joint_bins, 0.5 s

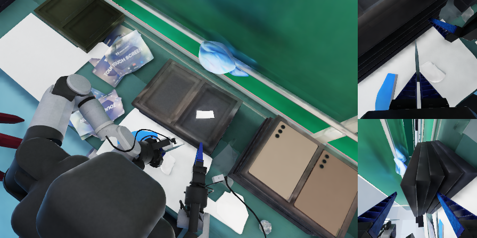R joints 15 -22 29 -98 -1 -25 7, 349 -71 125, 90 43 0, -1 1 -100, 103. L joints -57 48 -92 -135 15 75 11, 249 49 65, 41 -28 -87, -56 -83 0, 9. Camera 165 -98 1068, 24 17 -96, 59 -81 0

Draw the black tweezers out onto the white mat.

125 131 129 141 128 119 127 255 139 144 118 118 109 122 126 0
